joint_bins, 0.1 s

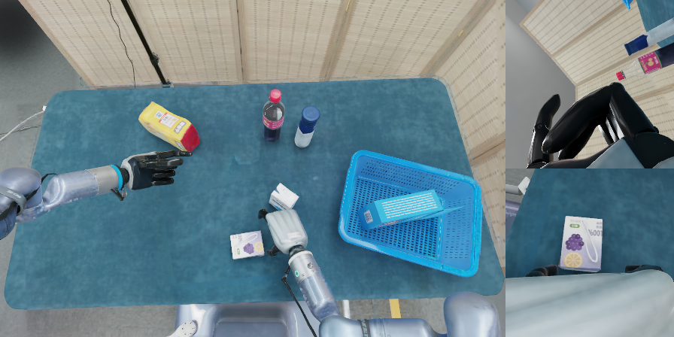R joints 36 -102 20 -111 -37 67 -60, 339 -51 79, -9 59 -80, 97 22 5, 84, tips -18 78 133, -26 148 141, -30 78 91, -45 81 82, -56 79 62. L joints -73 -63 16 -64 129 40 163, 495 145 241, 32 -92 23, 54 -1 -84, 82, tips 14 78 133, 28 146 141, 27 78 85, 41 83 72, 58 79 64. Camera 235 -29 875, 35 2 -94, 1 -100 -2

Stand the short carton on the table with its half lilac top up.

125 128 128 129 126 125 134 227 128 128 128 128 128 128 128 128 128 128 128 128 128 128 128 128 128 128 128 128 128 128 218 128 128 128 128 128 128 128 128 128 128 128 128 128 128 128
